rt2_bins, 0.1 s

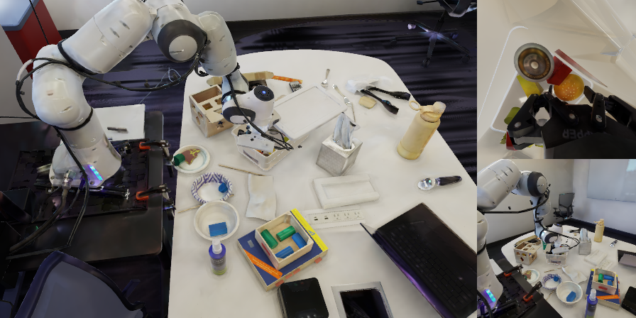R 546 153 10, -5 12 -99, -94 34 9, 76. Camera 353 -753 1087, 9 62 -78, 99 -14 0

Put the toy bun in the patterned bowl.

0 130 129 128 128 127 128 36
